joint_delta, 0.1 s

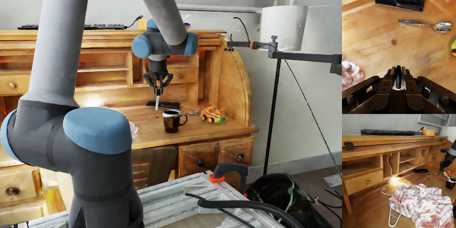R joints -219 -69 103 -141 -84 -17, 604 -278 162, 30 -9 -95, -35 -94 -2, 12. Camera -456 6 400, 91 -29 -30, -31 -95 0

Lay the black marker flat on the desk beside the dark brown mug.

R549623394654437565488
